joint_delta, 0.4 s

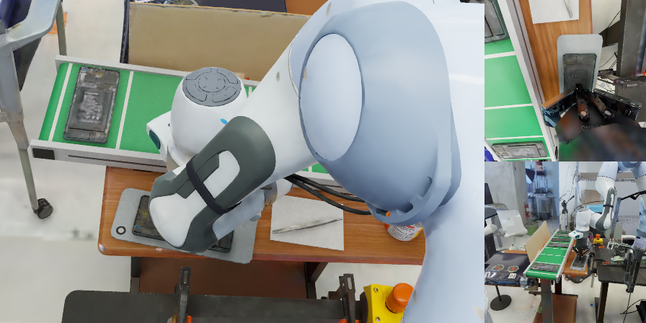R joints -6 27 15 -140 -27 165 -43, 462 113 24, 2 0 -100, -97 22 -2, 0. Camera 1 200 893, 54 -18 -82, -9 -98 15

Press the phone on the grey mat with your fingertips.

R486481517492514487489540
